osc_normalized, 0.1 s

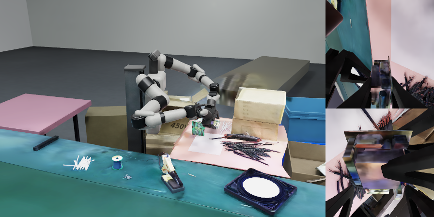R 445 -211 169, 58 48 -66, 28 64 71, 66. L 402 -175 172, -11 -70 -71, 22 68 -70, 22. Base. Camera 325 -1875 863, -12 93 -34, 99 12 0

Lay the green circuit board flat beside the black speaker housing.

[0.009, 0.004, -0.007, 0.000, 0.000, 0.000, -0.51, 0.000, 0.000, 0.000, 0.000, 0.000, 0.000, 0.82, 0.000, 0.000, 0.000]
